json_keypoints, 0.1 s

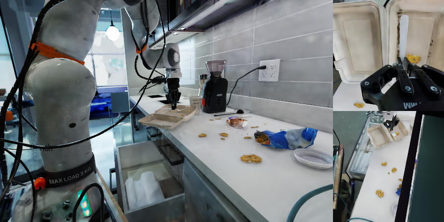R 563 272 76, -1 -1 -100, 95 32 -1, 8. Camera -15 -466 269, 56 80 -22, 81 -58 -4
{"arm": {"points": [564.2, 273.3, 195.9, 550.1, 267.4, 76.1, 576.2, 276.2, 75.8]}}

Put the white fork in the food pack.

{"arm": {"points": [570.8, 281.5, 171.7, 561.2, 278.3, 51.7, 580.2, 284.6, 51.7]}}
